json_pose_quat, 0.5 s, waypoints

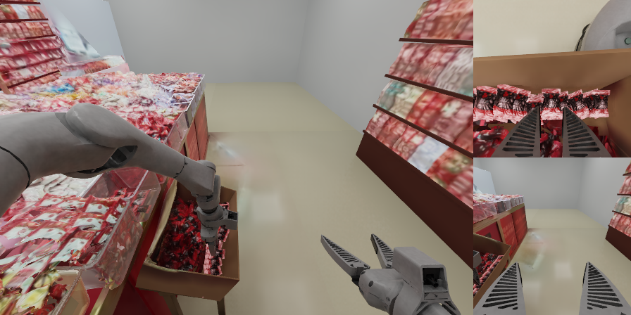R 340 -260 103, 93 1 -37, 2 -100 1, 119. L 486 118 -178, 0 0 -100, -100 4 -1, 41. Base. Camera 46 28 550, 83 0 -55, 0 -100 0
{"right": {"position": [0.340, -0.260, 0.103], "rotation": [0.000, -0.827, -0.010, -0.563], "gripper": 0.119}, "left": {"position": [0.486, 0.118, -0.178], "rotation": [0.001, -0.693, 0.721, -0.002], "gripper": 0.041}, "base": [0.000, 0.000, 0.000]}

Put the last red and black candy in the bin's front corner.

{"left": {"position": [0.487, 0.111, -0.213], "rotation": [-0.002, -0.690, 0.724, 0.001]}}
